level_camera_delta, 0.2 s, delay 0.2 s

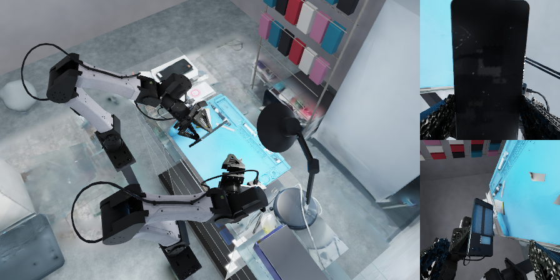R 61 882 447, 0 34 94, -14 93 -33, 93. L -23 893 585, 70 56 -44, 59 -81 -8, 74. Camera 1038, 0 85 53, 100 0 0

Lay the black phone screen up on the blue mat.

R494497491500498499501 L509530504540509524483
